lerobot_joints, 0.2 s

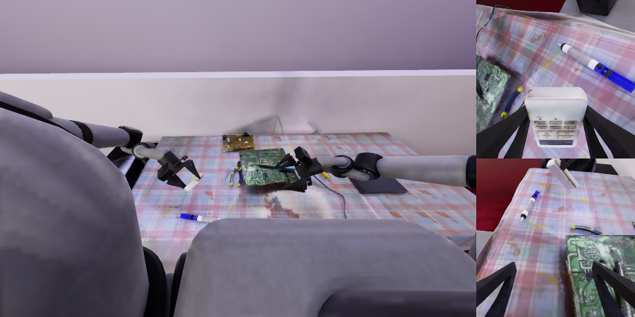R joints -56 75 -84 -110 36 -26 -45, 356 -94 144, -5 89 -46, 99 9 7, 89. L joints -69 56 -91 -63 -12 -82 -28, 343 236 126, -33 -64 -69, -50 74 -45, 58. Torso joints 260. Base. Camera 60 60 547, 69 1 -72, 1 -100 0
{"right_j1.pos": -56.0, "right_j2.pos": 74.6, "right_j3.pos": -84.0, "right_j4.pos": -109.8, "right_j5.pos": 36.2, "right_j6.pos": -25.8, "right_j7.pos": -44.7, "right_grip.pos": 99, "left_j1.pos": -69.5, "left_j2.pos": 55.6, "left_j3.pos": -91.2, "left_j4.pos": -63.4, "left_j5.pos": -12.4, "left_j6.pos": -82.4, "left_j7.pos": -28.1, "left_grip.pos": 65, "t1.pos": 259.7, "forward.pos": 0.0, "left.pos": 0.0, "turn_left.pos": 0.0}

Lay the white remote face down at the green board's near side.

{"right_j1.pos": -48.3, "right_j2.pos": 76.2, "right_j3.pos": -83.3, "right_j4.pos": -106.2, "right_j5.pos": 42.8, "right_j6.pos": -40.4, "right_j7.pos": -49.0, "right_grip.pos": 100, "left_j1.pos": -74.2, "left_j2.pos": 48.2, "left_j3.pos": -108.0, "left_j4.pos": -58.3, "left_j5.pos": 12.0, "left_j6.pos": -86.1, "left_j7.pos": -31.5, "left_grip.pos": 47, "t1.pos": 259.7, "forward.pos": 0.0, "left.pos": 0.0, "turn_left.pos": 0.0}
